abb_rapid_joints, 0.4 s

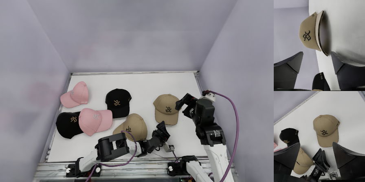R joints 6 50 66 -45 7 32, 272 -280 302, 87 -4 -48, -27 -87 -41, 88. L joints -75 131 63 52 -28 80, 249 -188 52, 67 -70 -24, -20 15 -97, 74. Camera -92 -18 985, 56 0 -83, -2 -100 -1
T_ROB_R: MoveAbsJ [5.7,50.1,66.1,-44.6,7.4,32.3], vmax, fine, tool0;
T_ROB_R: g_MoveTo 88.4;
T_ROB_L: MoveAbsJ [-75.0,131.1,63.3,51.7,-28.0,80.4], vmax, fine, tool0;
T_ROB_L: g_MoveTo 74.1;

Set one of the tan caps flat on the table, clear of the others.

T_ROB_L: MoveAbsJ [-75.2,131.3,64.4,51.6,-27.3,80.3], vmax, fine, tool0;
T_ROB_L: g_MoveTo 73.0;
